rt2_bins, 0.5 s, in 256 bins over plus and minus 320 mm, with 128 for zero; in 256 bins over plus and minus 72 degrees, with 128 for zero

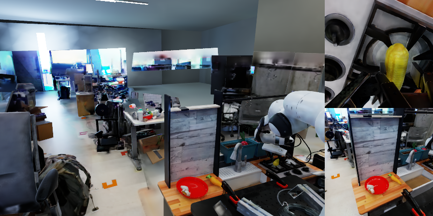R 612 -487 18, 11 -24 -97, 91 41 0, 43. Camera -240 619 691, 92 -30 -24, -31 -95 0

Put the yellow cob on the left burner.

0 127 128 128 128 128 128 130
